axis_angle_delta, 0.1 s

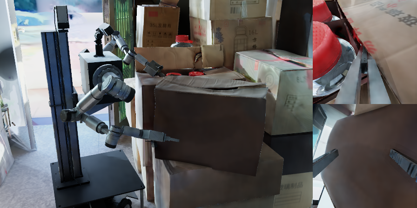R 251 -406 696, 93 0 -37, -14 93 -35, 92. L 484 133 847, 67 -47 -57, -58 -81 -1, 0. Camera -349 -1654 1395, 36 87 -34, 92 -38 0

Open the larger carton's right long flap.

right position: 0.0 0.0 0.0
left position: -0.1 -0.7 1.3; rotation: -0.16 0.80 -0.59 0.5
